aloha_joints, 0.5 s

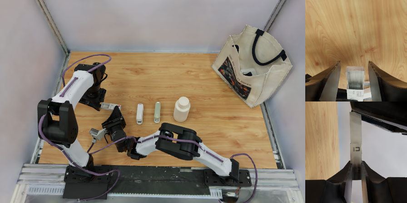R joints 77 140 80 59 49 -90, 276 199 114, 89 46 -2, 1 3 100, 15. L joints -8 97 77 -70 -18 -87, 300 283 119, 3 30 -95, 99 -17 -2, 44. Camera -174 10 970, 50 2 -86, 2 -100 -1
[-0.138, 1.690, 1.340, -1.214, -0.309, -1.527, 0.48, 1.337, 2.436, 1.396, 1.026, 0.862, -1.575, 0.16]

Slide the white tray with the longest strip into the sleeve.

[-0.048, 1.691, 1.348, -1.185, -0.216, -1.397, 0.48, 1.337, 2.436, 1.396, 1.025, 0.865, -1.575, 0.13]
